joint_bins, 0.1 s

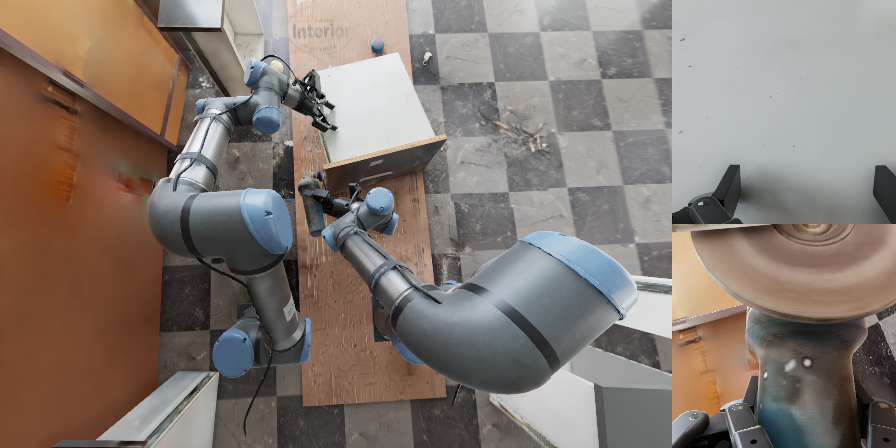R joints -58 -111 -126 -142 -122 -88, 457 48 207, 40 87 -28, -31 -15 -94, 57. L joints -88 -138 -71 -68 40 87, 752 -62 221, -5 -77 -64, -99 -5 13, 88. Camera 267 -24 975, 11 -3 -99, -5 -100 2

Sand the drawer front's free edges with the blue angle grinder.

128 130 129 125 129 128 47 128 128 128 128 128 128 254
